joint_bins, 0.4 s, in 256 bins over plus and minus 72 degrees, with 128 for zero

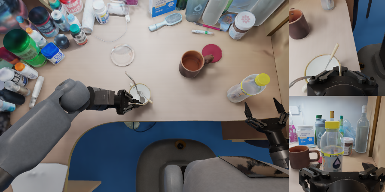R joints -123 80 35 135 7 7 -4, 308 -211 132, 96 14 -24, 15 -99 2, 103. L joints -24 -1 85 -112 -30 -6 48, 302 227 63, 6 -65 -76, -99 4 -11, 7. Camera 152 195 855, 23 2 -97, 1 -100 -2

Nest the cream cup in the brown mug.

128 128 128 128 128 128 128 255 123 133 124 124 126 133 136 0
